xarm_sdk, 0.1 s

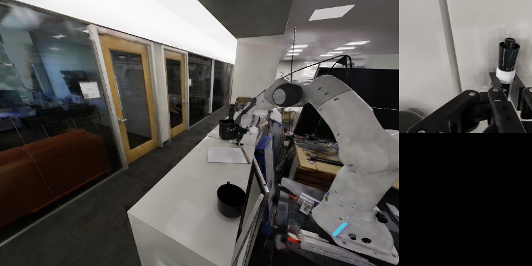R 553 -491 15, 18 0 -98, -1 100 0, 16. Camera 263 597 567, 49 -77 -40, -84 -55 2
arm.set_servo_cartesian([552.9, -491.5, 15.3, -180.0, 10.1, -179.3])
arm.set_gripper_position(154)

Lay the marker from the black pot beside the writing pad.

arm.set_gripper_position(406)
